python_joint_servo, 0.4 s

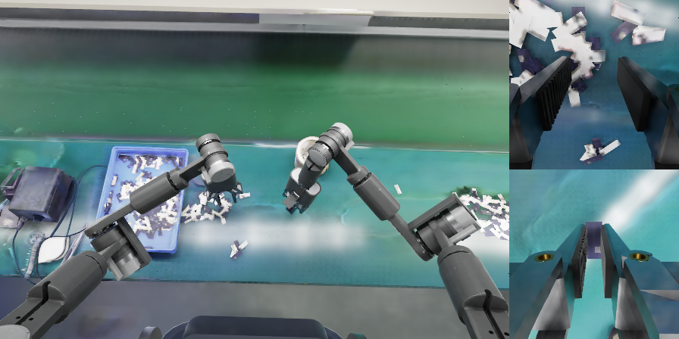R joints -38 84 44 -78 45 107 -87, 477 -106 49, 0 10 -99, 70 71 7, 10. L joints -131 -97 147 -82 -35 105 -77, 498 92 47, 0 -8 -100, 22 -97 8, 39. Camera 20 2 1193, 45 1 -89, 3 -100 1
right.servo_j([-0.669, 1.463, 0.762, -1.369, 0.791, 1.864, -1.513])
right.gripper.move(0.010)
left.servo_j([-2.295, -1.701, 2.572, -1.436, -0.604, 1.840, -1.343])
left.gripper.move(0.039)

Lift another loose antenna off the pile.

right.servo_j([-0.633, 1.523, 0.707, -1.291, 0.741, 1.886, -1.540])
right.gripper.move(0.000)
left.servo_j([-2.311, -1.740, 2.615, -1.362, -0.578, 1.854, -1.360])
left.gripper.move(0.041)
